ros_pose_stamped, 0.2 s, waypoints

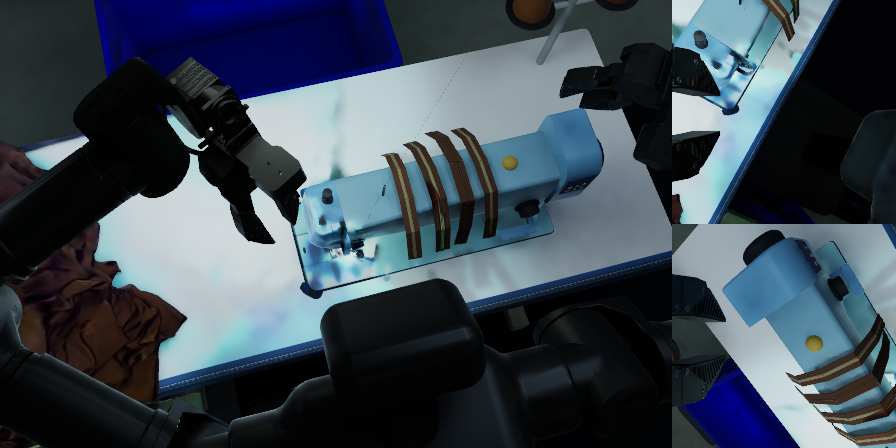R 393 -395 332, 38 21 -90, 45 80 39, 33. L 303 86 336, -30 -19 -94, -49 87 -2, 34. Camera -2 78 1252, 30 -8 -95, -25 -97 0
right_pose: {position: {x: 0.3930, y: -0.3954, z: 0.3317}, orientation: {x: 0.269, y: 0.936, z: 0.161, w: 0.159}}
right_gripper: {position: 0.0328}
left_pose: {position: {x: 0.3025, y: 0.0861, z: 0.3356}, orientation: {x: 0.247, y: -0.952, z: 0.053, w: 0.170}}
left_gripper: {position: 0.0339}

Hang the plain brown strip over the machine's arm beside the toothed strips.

finished: true
